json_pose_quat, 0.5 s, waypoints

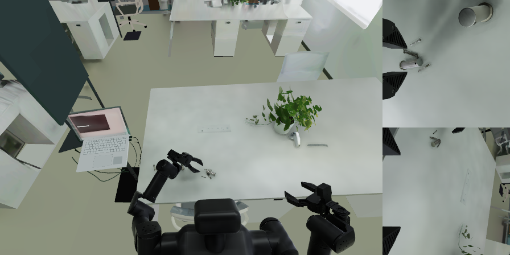R 272 -449 272, 75 31 -59, 39 -92 0, 108. L 505 17 86, -3 -63 -78, 74 -54 41, 39. Camera -95 66 1234, 64 0 -77, -4 -100 -3
{"right": {"position": [0.272, -0.449, 0.272], "rotation": [0.089, -0.873, -0.179, -0.446], "gripper": 0.108}, "left": {"position": [0.505, 0.017, 0.086], "rotation": [0.299, 0.865, 0.376, -0.145], "gripper": 0.039}}

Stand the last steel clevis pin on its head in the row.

{"left": {"position": [0.501, -0.057, 0.058], "rotation": [0.174, 0.805, 0.491, -0.283]}}
